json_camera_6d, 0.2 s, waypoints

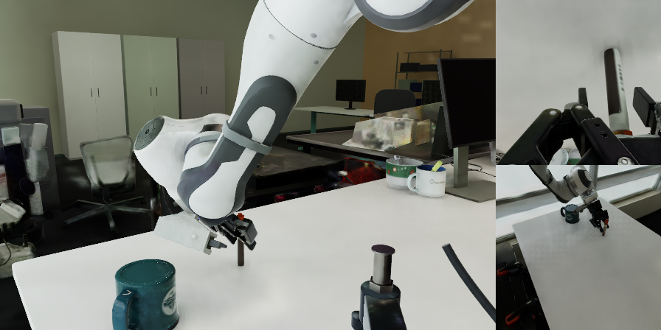R -12 167 889, 42 65 64, -77 -12 63, 49. Camera 408, 0 -98 -21
{"arm": {"position": [-0.012, 0.167, 0.889], "rotation": [-0.485, 0.753, -0.444, -0.768, -0.124, 0.629], "gripper": 0.049}}

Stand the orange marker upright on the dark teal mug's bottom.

{"arm": {"position": [-0.014, 0.166, 0.890], "rotation": [-0.488, 0.755, -0.438, -0.766, -0.130, 0.630], "gripper": 0.050}}
